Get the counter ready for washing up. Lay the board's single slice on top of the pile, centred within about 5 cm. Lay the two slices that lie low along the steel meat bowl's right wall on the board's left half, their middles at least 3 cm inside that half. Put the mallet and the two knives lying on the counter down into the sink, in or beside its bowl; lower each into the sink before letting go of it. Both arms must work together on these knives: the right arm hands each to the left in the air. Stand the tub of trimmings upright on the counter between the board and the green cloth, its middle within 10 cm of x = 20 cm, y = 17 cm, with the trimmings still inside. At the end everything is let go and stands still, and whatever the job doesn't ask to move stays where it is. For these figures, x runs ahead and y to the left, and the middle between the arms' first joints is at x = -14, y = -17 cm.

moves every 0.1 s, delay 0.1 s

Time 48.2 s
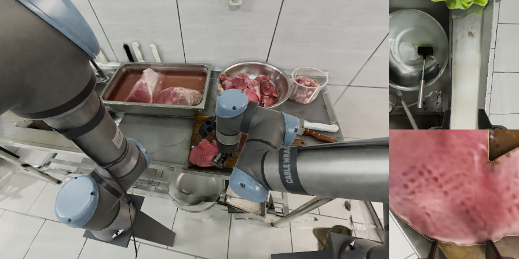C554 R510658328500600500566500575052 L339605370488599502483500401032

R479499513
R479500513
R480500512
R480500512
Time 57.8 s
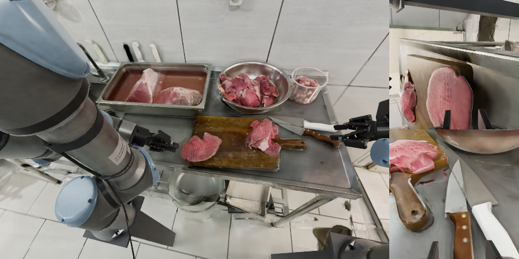C554 R611649347440567544559500581052 L464652341586551489450586507032

L502500498
L502500498
hold
hold
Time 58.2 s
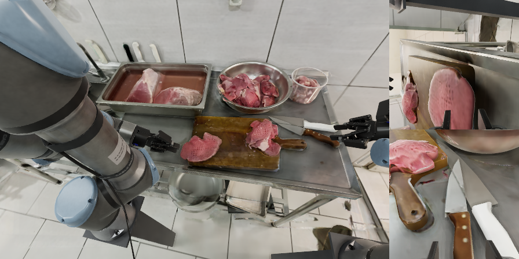C554 R611649347440567544559500581052 L465652340586550488451587507032

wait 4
L501501500
L504502500
L508505500
L511507499
L513508499
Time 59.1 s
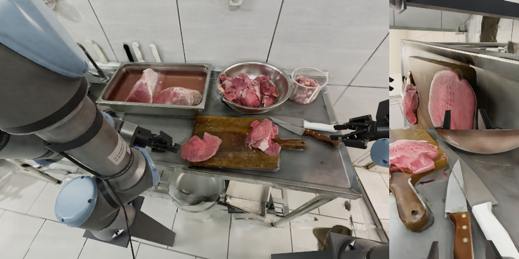C554 R611649347440567544559500581052 L466653340586550488451587506032

L514508499
L514508499
L513508499
L512508498
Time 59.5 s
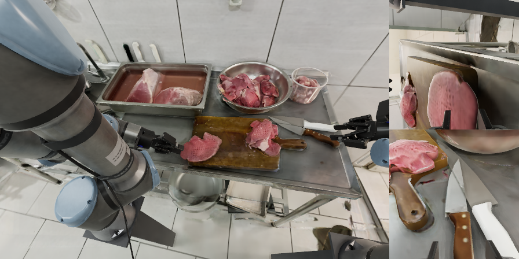C554 R611649347440567544559500581052 L469655340586550488451587506032

L512507498
L511507499
L511506499
L508503499500500499500
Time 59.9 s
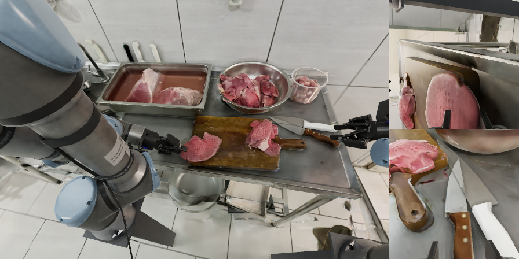C554 R611649347440567544559500581052 L472656339586550488451587506032

L506500500500500497500
L504497500500500494491
L502494500499500492491
L501491501499500490485
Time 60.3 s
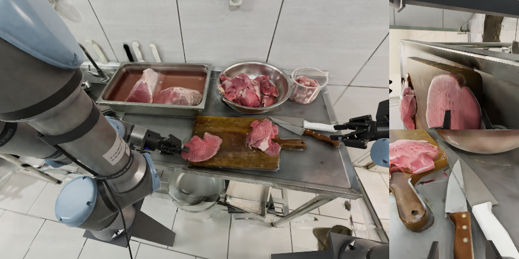C554 R611649347440567544559500581052 L474657339587548488453588506032

L500489502499500489485
L499488502499500489485
L499488502499500488488
L499490502499499490489
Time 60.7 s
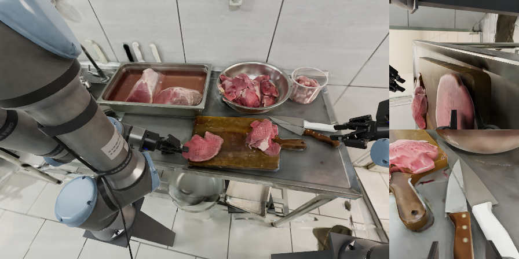C554 R611649347440567544559500581052 L474654338591540487461592505018

L499491502499499491491
L499494502499499494486
L499496501500500496489
L499498501500500498490
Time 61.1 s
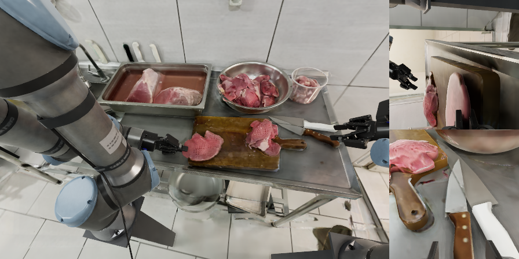C554 R611649347440567544559500581052 L474652339594532487468595504009

L499499501500500499492
L499499502500500499494
L499500502500500500495
L499500502500500500495
